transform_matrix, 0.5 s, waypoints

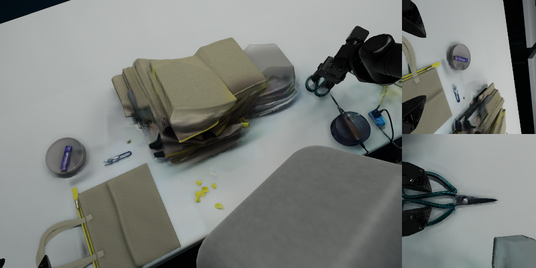R 418 -585 15, 13 -23 -96, -87 -50 0, 25. L 273 453 224, 77 -29 -57, -36 -93 -1, 92. Camera 158 59 860, 31 -15 -94, -44 -90 0
right matrix: 0.480 -0.867 0.133 0.418 -0.836 -0.498 -0.228 -0.585 0.264 -0.002 -0.964 0.015; gripper: 0.025
left matrix: 0.530 -0.365 0.765 0.273 -0.215 -0.931 -0.295 0.453 0.820 -0.008 -0.572 0.224; gripper: 0.092

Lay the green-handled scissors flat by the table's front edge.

right matrix: 0.482 -0.866 0.131 0.416 -0.836 -0.500 -0.228 -0.586 0.263 0.001 -0.965 0.083; gripper: 0.008
